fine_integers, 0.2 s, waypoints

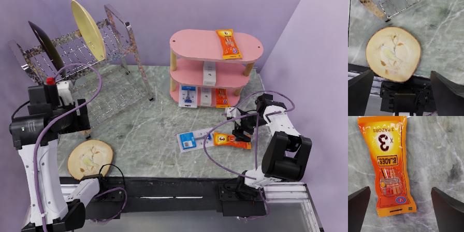R 263 -312 88, 17 50 -85, 98 -21 7, 82. L 174 338 316, 62 11 -78, 17 -99 0, 77. Camera -172 13 941, 52 -2 -85, -1 -100 2
26289,-31206,8767,-21415,-17614,-6635,8222,17424,33762,31569,-28980,-2478,-10250,7710

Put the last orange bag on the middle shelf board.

24278,-31278,7866,-20470,-18092,-5193,8186,17436,33752,31526,-28995,-2466,-10256,7736
